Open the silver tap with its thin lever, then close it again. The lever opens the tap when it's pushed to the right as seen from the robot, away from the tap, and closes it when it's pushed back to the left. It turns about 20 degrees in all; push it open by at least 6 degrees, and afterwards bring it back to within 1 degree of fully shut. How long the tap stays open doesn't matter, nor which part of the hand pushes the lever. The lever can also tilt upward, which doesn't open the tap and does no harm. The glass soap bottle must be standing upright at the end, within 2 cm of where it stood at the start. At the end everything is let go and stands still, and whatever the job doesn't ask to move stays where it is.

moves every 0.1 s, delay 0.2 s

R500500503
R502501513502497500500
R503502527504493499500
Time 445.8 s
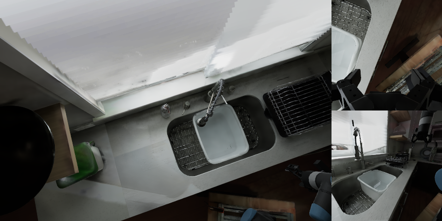C576 R655765231500600502565501424085

R503505542506489498500
R501507555507486498500
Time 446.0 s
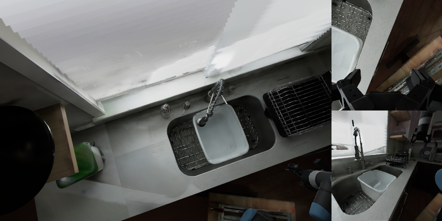C576 R655766235500600504567503426085

R499510567509483498500
R495513577511481498500
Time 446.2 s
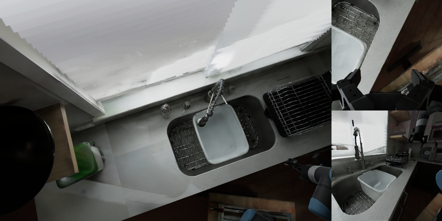C576 R656767244501600508573505432085

R489518585512479497500
R481522590513477497500
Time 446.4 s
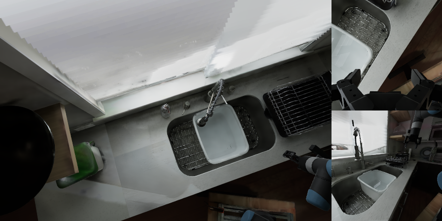C576 R656768258501599515581508441085

R472527592514475496500
R463531591514474496500
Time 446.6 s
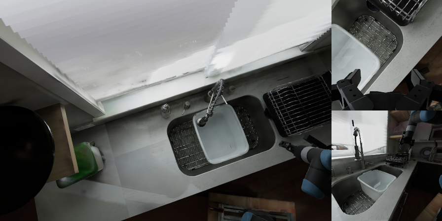C576 R653772274501597523588510454085

R455536588514474496500
R448539583514474496500
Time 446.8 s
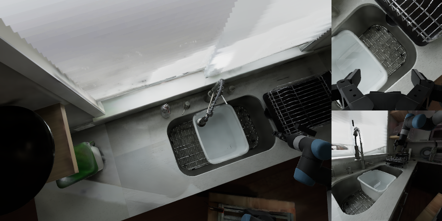C576 R647777290499595532595512469085

R442543575515475497500
R438544565514476497500
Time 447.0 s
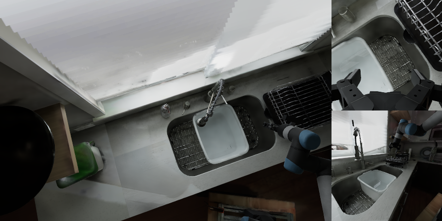C576 R638784306495591540598511486085

R436545555514477497500
R437543545513478496500
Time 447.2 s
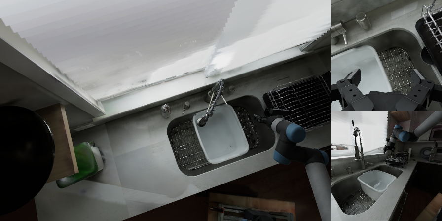C576 R627791319490587548599510502085

R441541535512481496500
R447537526510484497500
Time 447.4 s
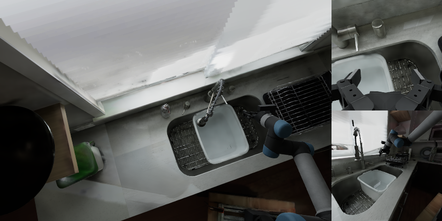C576 R616799327485583554598507517085

R455532518508487498500
R465525511506490499500
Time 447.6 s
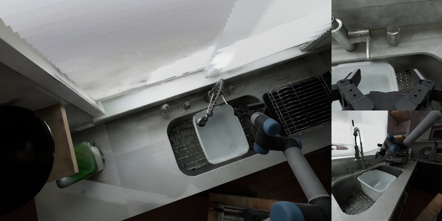C576 R606805333481580558596503527085

R478516506503493499500
R490508502501497500500
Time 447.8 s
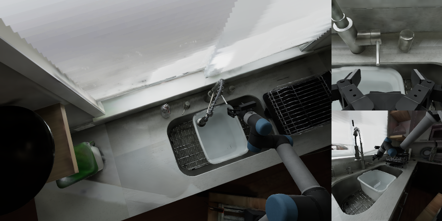C576 R599810335478577560594501534085

R497503500
R499503499
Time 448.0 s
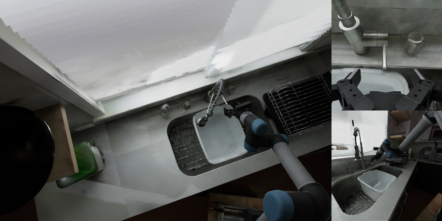C576 R597811336476576560593500537085

R499503499
R499503499
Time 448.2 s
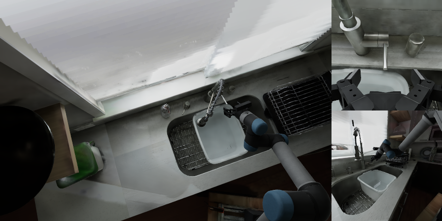C576 R597811336476576560593500536085

R499502499
R500502499
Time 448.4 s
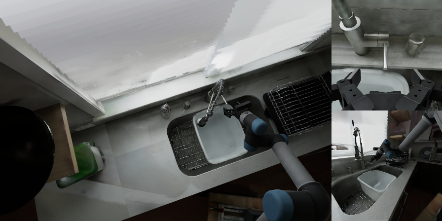C576 R597811336476576560593500537085

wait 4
R498505503500500499460
R497509507500499499460
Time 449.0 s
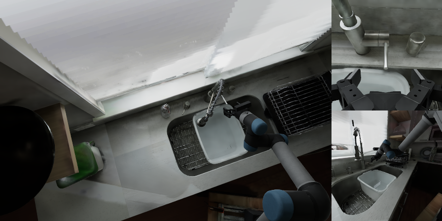C576 R597811336476576560593500537085

R496511510500499500460
R496510511500499500460
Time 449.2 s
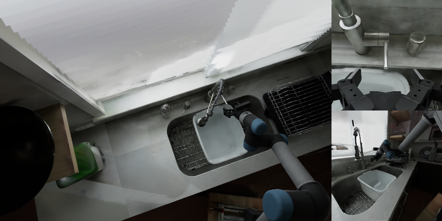C576 R596813337477577560593500537069

R496510511500500500470
R496510511500500500482
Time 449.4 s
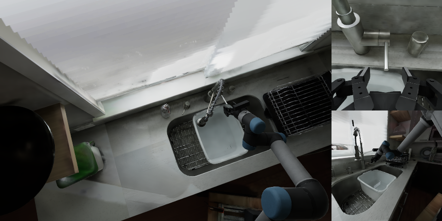C576 R596815338476577559593500538043

R497509510501500500495
R497507510
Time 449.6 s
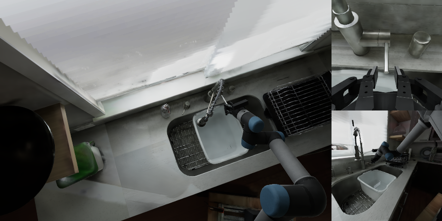C576 R595818340476577559593500538025

R497506509
R497505508
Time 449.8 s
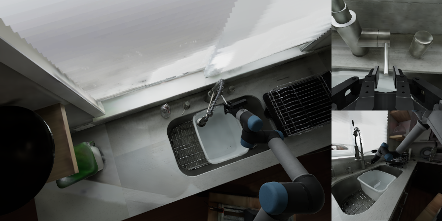C576 R594819342476577559593500538025

R498504507
R499504507
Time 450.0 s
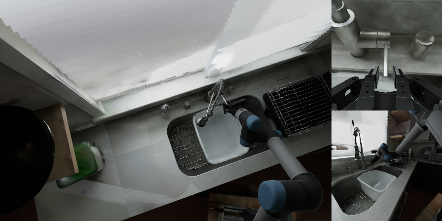C576 R594821343476577559593500538025

R499504507
R499503506
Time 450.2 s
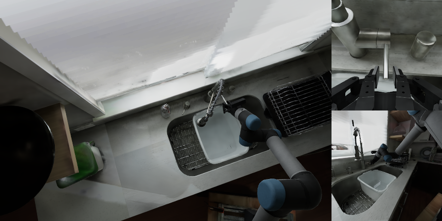C576 R594822344476577559593500538025

R501501505
R503499505
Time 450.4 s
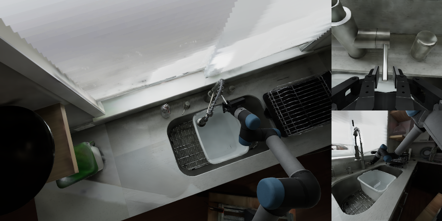C576 R594823344476577559593500538025

R504499505
R504499505
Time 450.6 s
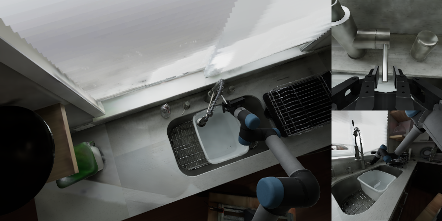C576 R594823345476577559593500538025

R504499504
R504498504
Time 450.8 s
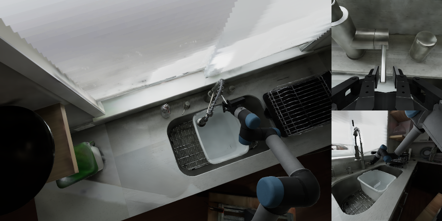C576 R594823345476577559593500538025

R504498503
R505498503
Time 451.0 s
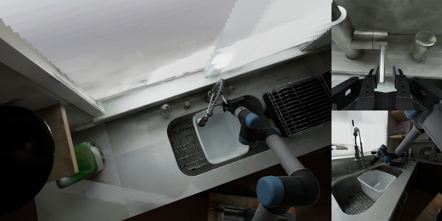C576 R595823346476577559593500538025

R505499503
R505499503
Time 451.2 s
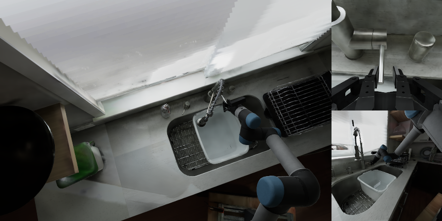C576 R595823346476577559593500538025

R505499504
R505498503
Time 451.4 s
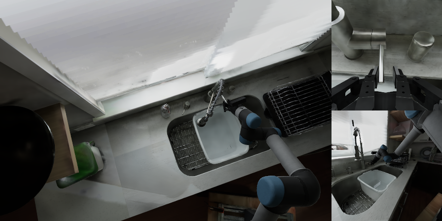C576 R595824346476577559593500538025

R505498503
R505498503
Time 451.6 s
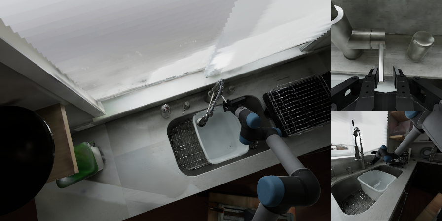C576 R596824346476577559593500538025

R505498503
R505498503
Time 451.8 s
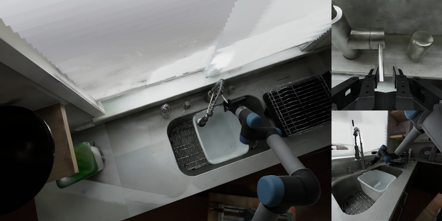C576 R596824346476577559593500538025

R505498503
R506498503
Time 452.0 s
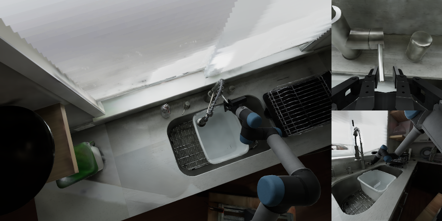C576 R596824346476577559593500538025

R505498503
R503498502
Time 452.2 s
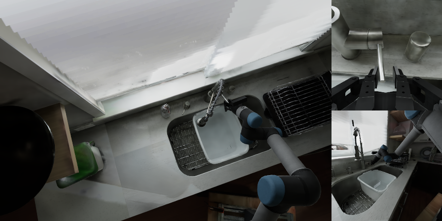C576 R597824347476577560593500538025

R502498502
R502498502
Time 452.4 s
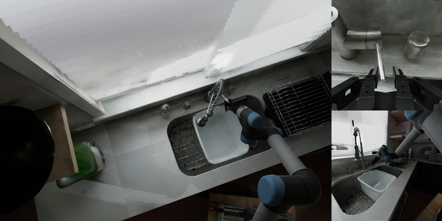C576 R598823347476577559593500538025

R502498501
R501499501
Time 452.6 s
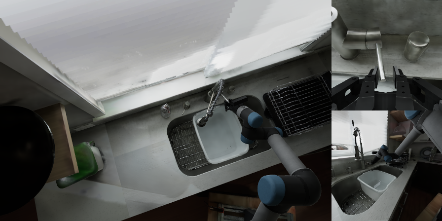C576 R598823347476577559593500538025

hold
hold
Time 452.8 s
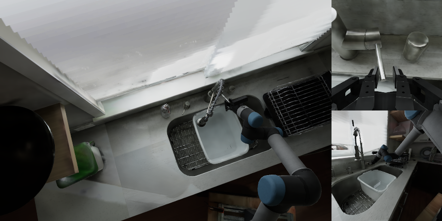C576 R598823347476577560593500538025

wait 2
R497499499
R494499498
R492499497
R492500497
R492500496
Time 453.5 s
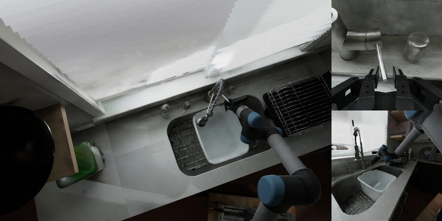C576 R597823347476577560593500537025

R492500496
R492500496
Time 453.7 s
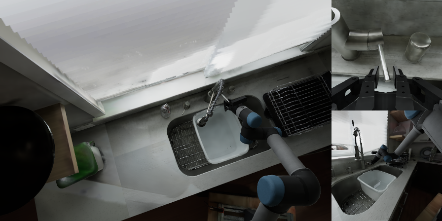C576 R596823347476576560593500537025

R493499496
R493499496
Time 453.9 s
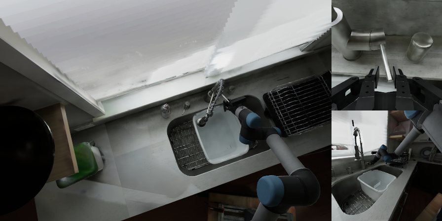C576 R595823347476576560593500537025

R493499496
R494499497
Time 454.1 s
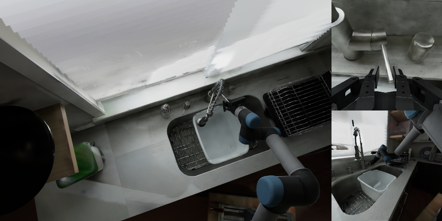C576 R595823346476577560593500537025

R494499497
R494499497
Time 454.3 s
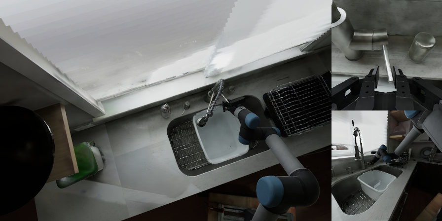C576 R594823346476577560593499537025

R493499496
R493499496
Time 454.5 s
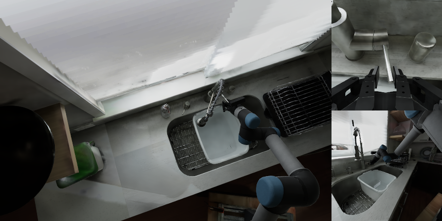C576 R594823346476577560593499537025

R493499496
R493499497
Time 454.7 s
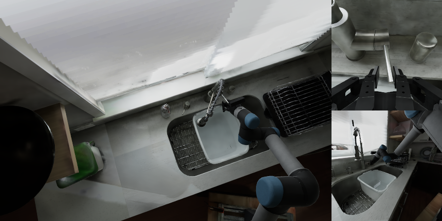C576 R593823346476577560593499537025

R493499497
R493499497
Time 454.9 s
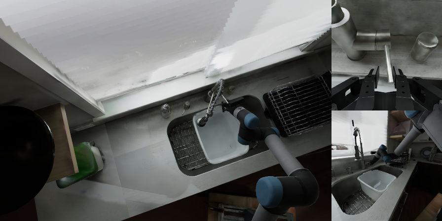C576 R593823345476577560593499537025

R494499497
R494499496
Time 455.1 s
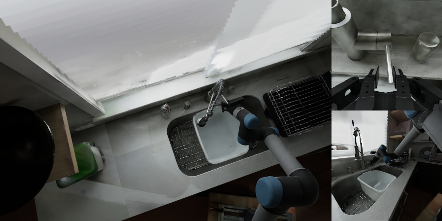C576 R592823345476577560593499537025

R494499496
R493499496
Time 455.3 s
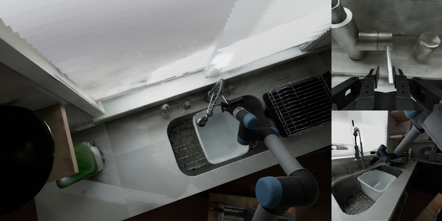C576 R592823345476577560593499537025

R494499497
R495499498
